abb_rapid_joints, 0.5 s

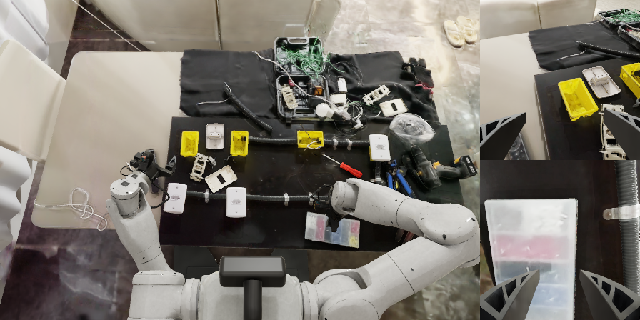R joints 33 -34 -80 -113 46 29 30, 271 -321 60, -9 1 -100, 98 -15 -9, 42. L joints 92 -82 -117 -117 27 53 -63, 462 311 183, 77 -22 -60, -26 -96 1, 90. Camera 57 28 1248, 35 0 -94, 2 -100 1
T_ROB_R: MoveAbsJ [33.3,-33.7,-79.8,-113.1,45.7,29.2,30.0], vmax, fine, tool0;
T_ROB_R: g_MoveTo 41.9;
T_ROB_L: MoveAbsJ [92.3,-81.9,-116.9,-117.3,27.3,53.0,-63.2], vmax, fine, tool0;
T_ROB_L: g_MoveTo 89.8;

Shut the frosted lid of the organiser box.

T_ROB_R: MoveAbsJ [33.5,-44.7,-76.5,-93.8,51.3,18.3,59.2], vmax, fine, tool0;
T_ROB_R: g_MoveTo 60.2;
